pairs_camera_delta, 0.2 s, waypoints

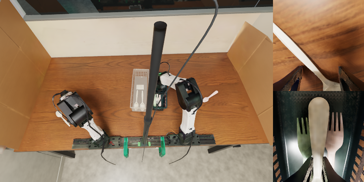R 157 17 1098, 3 40 91, 100 6 -6, 14. L -383 167 1035, 1 52 85, -93 -30 20, 52. Camera 985, -1 -51 -86

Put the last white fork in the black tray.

R: position x=+2 y=+2 z=+2 rotation rx=-0.6 ry=+0.7 rz=+0.0 grip=-14 | L: position x=+0 y=+0 z=+0 rotation rx=+0.2 ry=+0.0 rz=-0.3
